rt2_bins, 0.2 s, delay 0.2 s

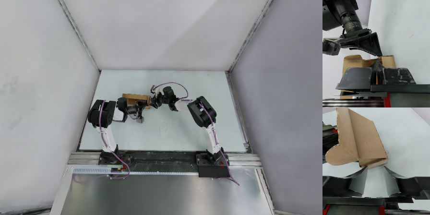R 413 86 54, 36 85 -39, 92 -40 -1, 54. L 378 128 66, 30 -93 -21, -30 12 -95, 0. Camera -179 2 985, 50 2 -87, 1 -100 -1

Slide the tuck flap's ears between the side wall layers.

0 126 125 129 128 128 130 102 129 135 135 124 125 138 255
